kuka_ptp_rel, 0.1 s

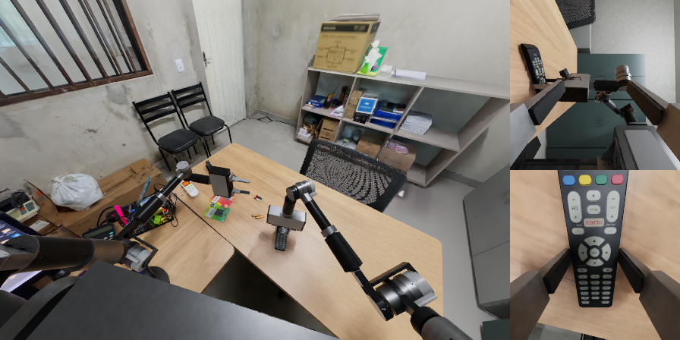R joints 140 -103 -128 -58 21 102 41, 536 -12 25, 5 1 -100, 0 -100 -1, 48. L joints -109 -77 103 -78 -105 80 -5, 604 176 207, 1 -100 0, 0 0 100, 68. Torso joints 551. Base. Head 14 43. Camera 139 20 767, 71 18 -68, 24 -97 0

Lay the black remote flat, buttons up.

R: PTP_REL {A1 -0.17, A2 -0.05, A3 -0.12, A4 -0.02, A5 -0.07, A6 -0.18, A7 0.12}
R: GRIP(41.6)
L: GRIP(67.3)
